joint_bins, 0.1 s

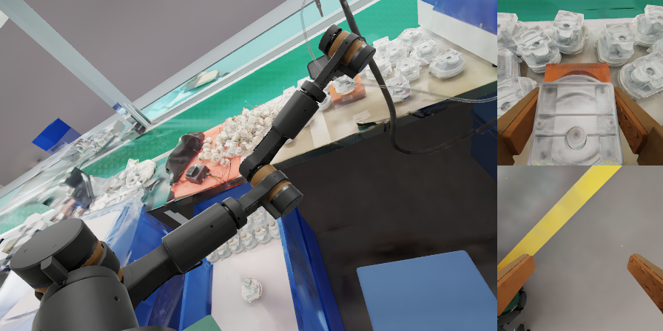R joints 116 -88 73 77 -10 -51 -159, 358 -433 -393, 24 -3 -97, 0 -100 4, 72. L joints -19 92 -61 -45 11 85 -58, 886 483 95, 55 44 -71, 64 -77 1, 45. Base. Head 53 59. Camera 332 36 511, 24 76 -61, 61 -60 -51

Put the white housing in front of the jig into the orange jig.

128 128 128 128 128 128 128 255 125 126 131 135 125 125 126 141 128 128 128 128 128
